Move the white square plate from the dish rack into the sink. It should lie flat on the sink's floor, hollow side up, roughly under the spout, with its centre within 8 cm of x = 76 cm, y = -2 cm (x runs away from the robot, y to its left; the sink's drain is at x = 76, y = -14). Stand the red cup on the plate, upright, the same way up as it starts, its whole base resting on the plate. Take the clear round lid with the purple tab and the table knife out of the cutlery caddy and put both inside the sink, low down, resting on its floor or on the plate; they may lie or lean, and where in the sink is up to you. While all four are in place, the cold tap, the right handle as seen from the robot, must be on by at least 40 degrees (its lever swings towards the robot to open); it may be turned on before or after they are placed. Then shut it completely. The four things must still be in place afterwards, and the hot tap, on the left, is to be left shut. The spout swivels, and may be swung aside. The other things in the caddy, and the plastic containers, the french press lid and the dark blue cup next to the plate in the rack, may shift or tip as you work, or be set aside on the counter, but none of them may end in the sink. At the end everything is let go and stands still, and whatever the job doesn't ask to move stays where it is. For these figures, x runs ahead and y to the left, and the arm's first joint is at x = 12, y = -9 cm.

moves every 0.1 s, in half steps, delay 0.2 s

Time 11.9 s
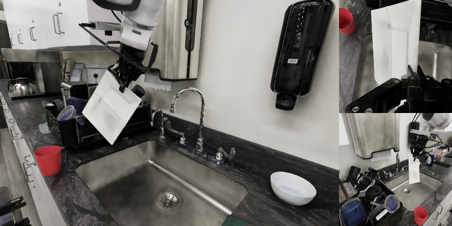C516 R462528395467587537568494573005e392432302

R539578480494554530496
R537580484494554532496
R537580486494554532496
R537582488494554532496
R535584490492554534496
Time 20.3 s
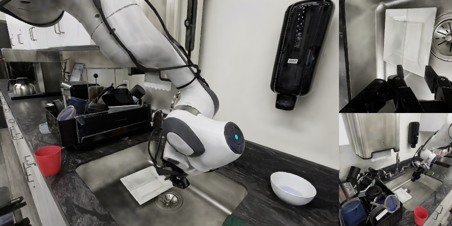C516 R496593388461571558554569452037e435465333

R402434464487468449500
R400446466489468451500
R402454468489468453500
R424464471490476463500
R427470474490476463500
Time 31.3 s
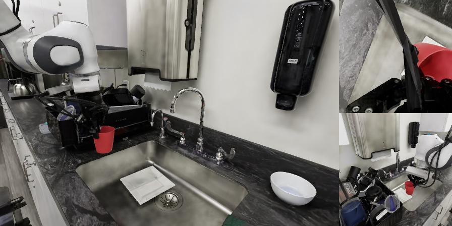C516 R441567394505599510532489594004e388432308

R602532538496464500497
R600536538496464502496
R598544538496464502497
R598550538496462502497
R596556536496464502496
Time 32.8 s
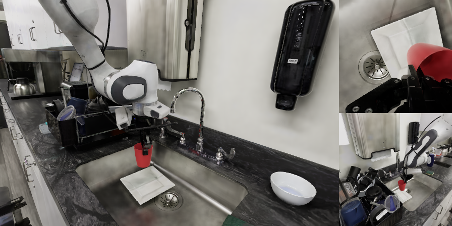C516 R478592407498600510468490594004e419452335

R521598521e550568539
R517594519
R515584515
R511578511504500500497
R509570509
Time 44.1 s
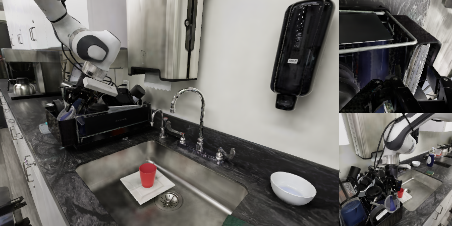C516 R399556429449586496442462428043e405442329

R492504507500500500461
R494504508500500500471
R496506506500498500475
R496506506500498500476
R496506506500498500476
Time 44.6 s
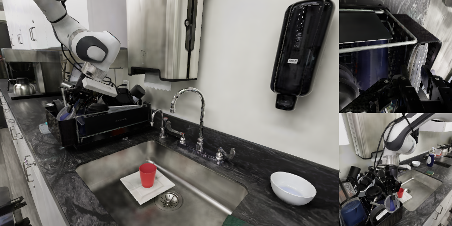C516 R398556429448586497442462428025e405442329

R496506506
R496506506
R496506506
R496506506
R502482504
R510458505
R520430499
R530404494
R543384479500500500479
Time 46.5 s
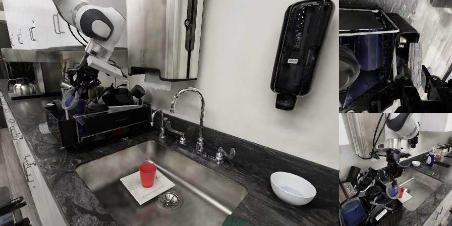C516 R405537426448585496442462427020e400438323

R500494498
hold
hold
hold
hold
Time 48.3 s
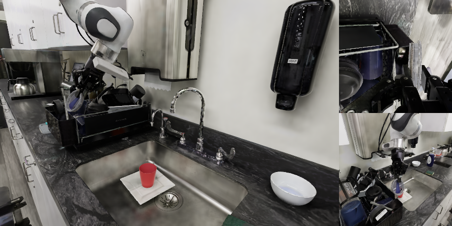C516 R414539420447585497441461429020e401438321

R551532451494514502490
R551538451490522505490
R551542453490526507490
R553554459487532509490
R550564465485536511490
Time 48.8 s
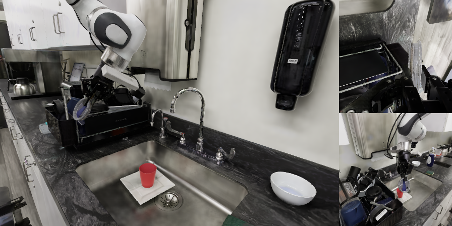C516 R425545410444583499436456436019e405438319

R544566475485536511490
R541578482485536511490
R539586486485538511490
R535582492485536511490
R530588494483536511490
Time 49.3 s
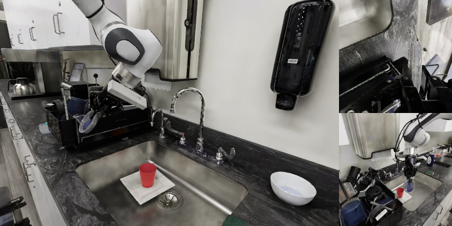C516 R433556402438578504430446453019e412441319

R526592496481538513490
R522588499481534511490
R522594501481534513490
R522596501479536515490
R520590503479534513490
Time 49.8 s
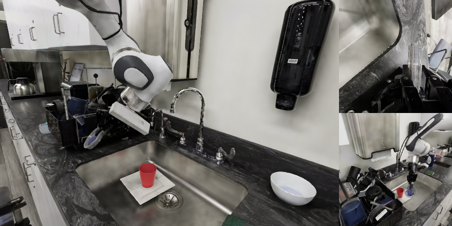C516 R437571399432573510428436473019e421447322

R522594505479534515490e558558532
R521598509479534515490
R521594511479532515490
R519600513477530515490
R517604513477528515490
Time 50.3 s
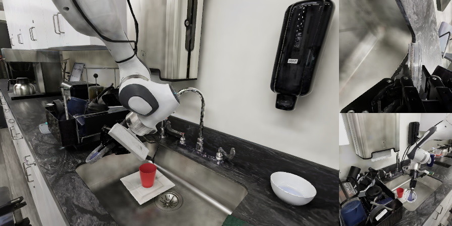C516 R440586396427567517432427494019e431455325

R515606515477528515490
R513610515479522511490
R511614515484516507490
R511614515486510505490
R509594515488508503490
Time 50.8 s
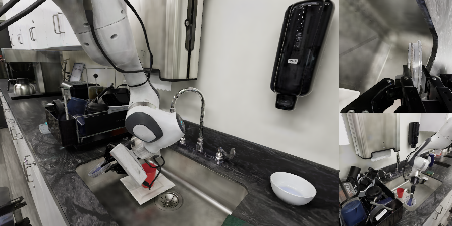C516 R442603395424561521439421510019e440467328

R509586515490504499490
R507576514492504498490
R505570512492502498490
R503564510492502498490
R504558508494500498490
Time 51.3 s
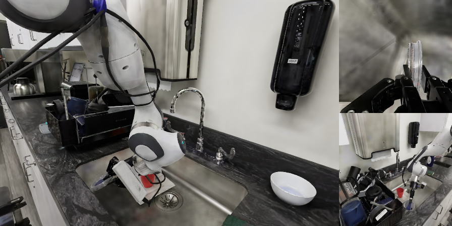C516 R442615396423560522441420514019e445477331

R504552506494500498490
R504548506494500496490
R504544504494498496490
R502544504494498496490
R502544504494498496490
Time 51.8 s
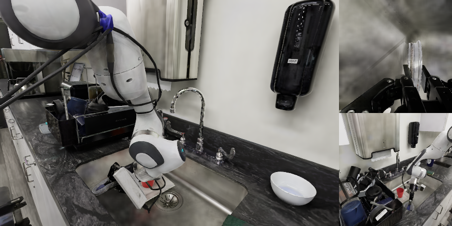C516 R443621397423560523442420515019e447482332

R502540502494498496490
R500536502494498496490
R500530500494498496490
R500526500494496496490
R500524500494496496490
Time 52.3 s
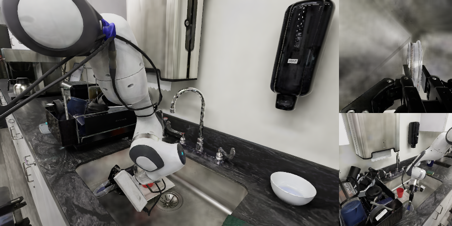C516 R443623397423560523442420515019e448484333

R500524500494496496490
R498522500496498496490
R498516498
R500510496
R500510496
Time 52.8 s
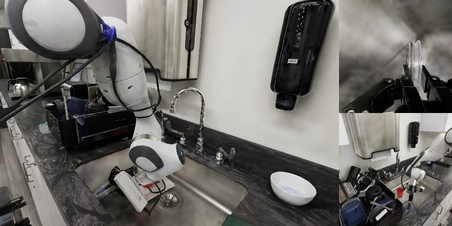C516 R443625397424561522441421515019e448485334

R500510496
R500510496
R500510496
R500510496
R500510496
R500510496
R500510496
R500510496
R500510496496500500532
R500510496498500500532
R500510496498500500531
R498498500500500502522
R502486504502500502513
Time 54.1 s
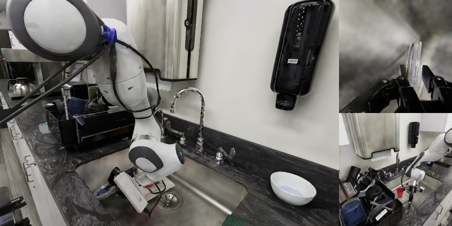C516 R443628396425562520440422516037e448486334

R504482506
R502482504
R498482502
R494484500
R494484500
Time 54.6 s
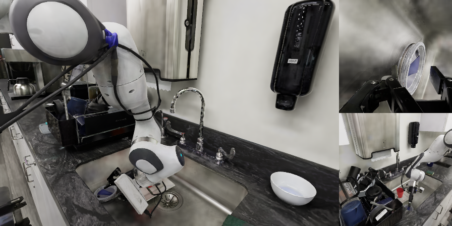C516 R444628397425563521439422516051e448487335

R494486500
R496490498
R496494498
R519498491
R543500485
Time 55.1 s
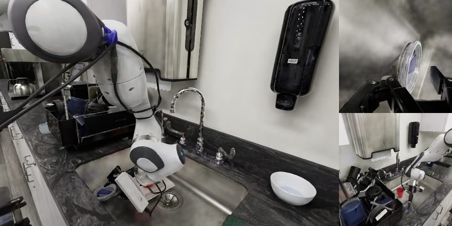C516 R443627397424562520440421515051e448486334

R555462483
R559426484
R545388491500498498500
R526362498502496492500
R504360502507486480500
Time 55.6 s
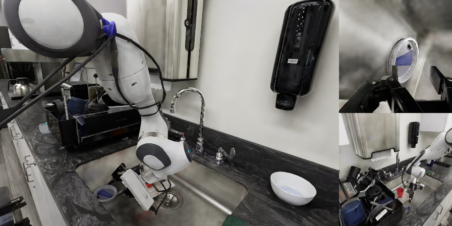C516 R450618396424561521441421515051e446481332

R486366503510480469500
R472380500512472463474
R470394500517468457474
R470406502519466453477
R470414502519464451487
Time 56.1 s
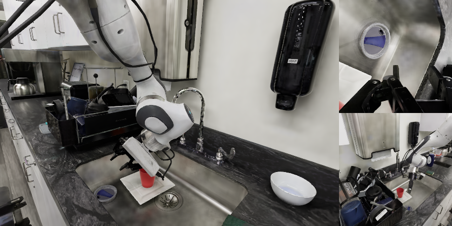C516 R450592399430570517430429504038e435462328

R470416504517462451500
R469416508517460451500
R467418514515460451500
R465420518515458453500
R462422524513456453500
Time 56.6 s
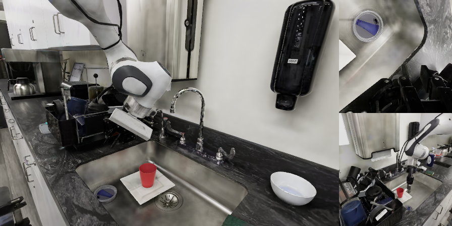C516 R443575403447584510416449482024e417445324

R460424528513456455500
R458428533513456457500
R458430537511456457500
R455434541509454458500
R453436545507454458500
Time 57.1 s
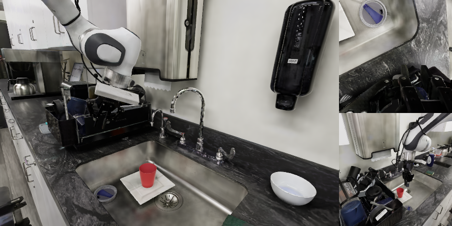C516 R432560408467595503414472457024e400437319

R449438551504456460500
R447440555502458460500
R446444559500458464500
R446446563498458466500
R463458552499470476500
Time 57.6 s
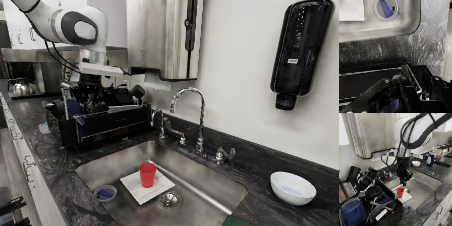C516 R421549415491600496426491433024e389434316

R463460556495470478500
R460460558493468478500
R467468554495474482500
R454472565493472484500
R447474573491470483500
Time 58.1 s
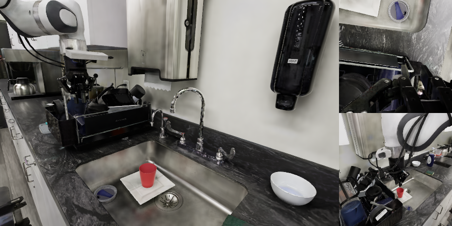C516 R411541421510599492441500420024e385434316

R454480571491472485500
R445484581495478490500
R441488587496484494500
R438490588496488498500
R449494579496492500500
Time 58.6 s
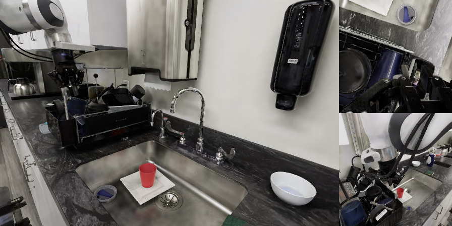C516 R402537429523597489454501411024e385435322

R455500575
R462504572
R464506566
R466506560e513528555
R471504554e509526549
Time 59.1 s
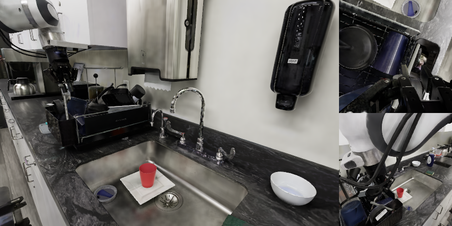C516 R393536437525596488456500410024e388439330

R479504549
R483504545
R487506543
R487506541
R487508541
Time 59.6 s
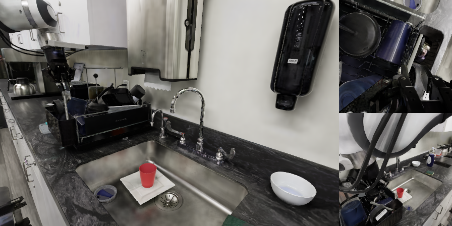C516 R388535442524596488457500410024e388441334

R492508538
R496508534
R498506530
R500506528
R500506526
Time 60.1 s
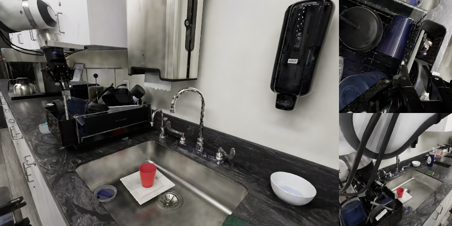C516 R386536444524596488456500410024e388442337

R501506522
R501506514
R500504508
hold
hold
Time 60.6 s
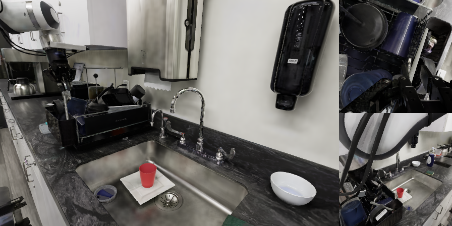C516 R387537447523597488457500410024e389444339

R500496498
R500496496
R502498496
R502498496
R502498496
R502498496
R502498496
R502498496
R508524493
R515548489
R517562487
R514566493
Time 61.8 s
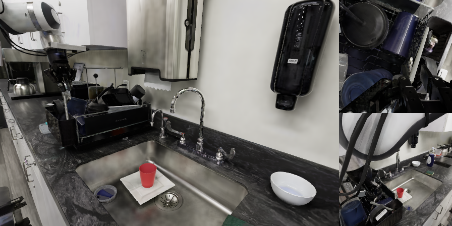C516 R387538446524596487457499410024e390444340

R510556499
R506546504506500502500
R502534508506500502500
R500526508506500504500
R497520510506500504476
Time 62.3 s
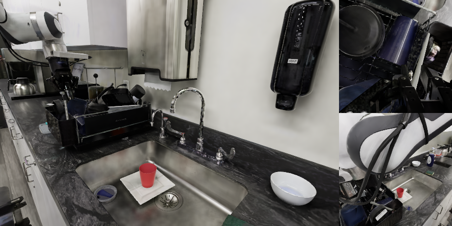C516 R390546444525596486457498410024e390444340

R497516510506500504476
R497514510506500504479
R497514510506500504489
R497514510506500504491
R496514508504500502491
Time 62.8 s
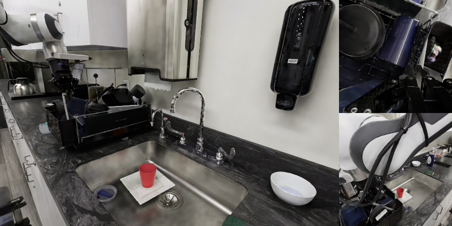C516 R390547444525596487457499410009e390444340

R494514506504500502491
R492512502
R492512502
R492512502
R492512502
R506496494
R521480489
R544452477
R568426466
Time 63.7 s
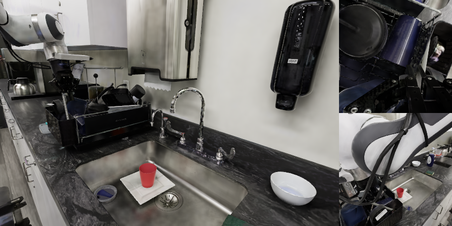C516 R391547445524596489457500410009e391444339

R587400455
R595384446
R594376438
R590376435
R586378435
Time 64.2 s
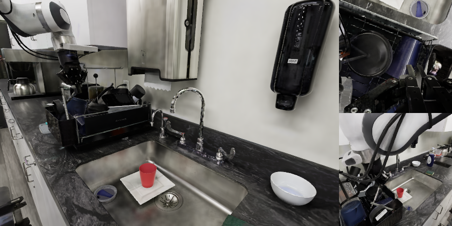C516 R406533440524597490456502410009e390439331

R582382435
R574390438496498504492
R564396444496496506492
R534426462496496506492
R509452477496496506492
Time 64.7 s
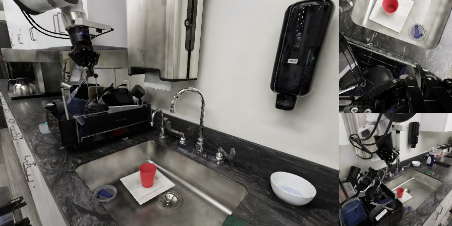C516 R424514431526596490455503411008e388435321

R491474485496496508492
R483482489494494508492
R485484491496494508492
R485482491496496508492
R486484493498496506492
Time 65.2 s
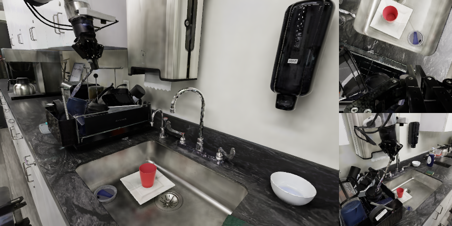C516 R427510429525596490456502410008e387434318

R492486496
R496492498
R498496498
hold
hold
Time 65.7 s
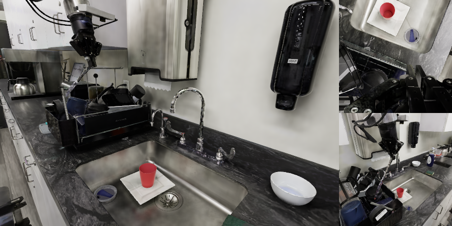C516 R425508428523597489457500410008e386434318

hold
R523506481
R546510463
R551512459
R559516450
R563520446504500502492
R570524442506500502492
